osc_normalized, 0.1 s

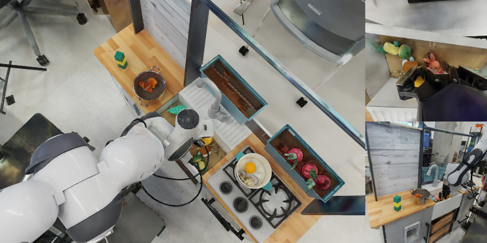R 647 -123 -77, 7 -1 -100, 2 100 -1, 58. Camera 422 -280 1064, 22 19 -96, 66 -75 0

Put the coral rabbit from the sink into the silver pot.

[0.000, 0.000, 0.000, 0.000, 0.000, 0.000, -0.30]
